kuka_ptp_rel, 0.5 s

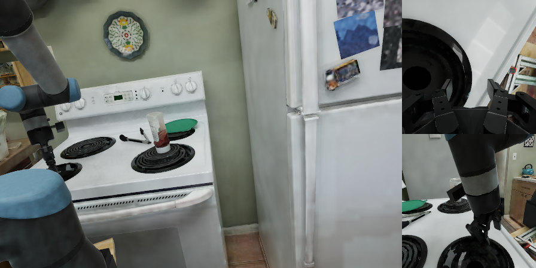R joints -169 -63 102 -110 -95 75, 483 203 43, -30 -15 -94, -84 -42 34, 53. Camera -404 -271 420, 93 -6 -35, -12 -98 -14

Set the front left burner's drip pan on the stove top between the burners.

PTP_REL {A1 -0.12, A2 0.96, A3 1.96, A4 -3.24, A5 -0.04, A6 -0.13}
GRIP(27.4)
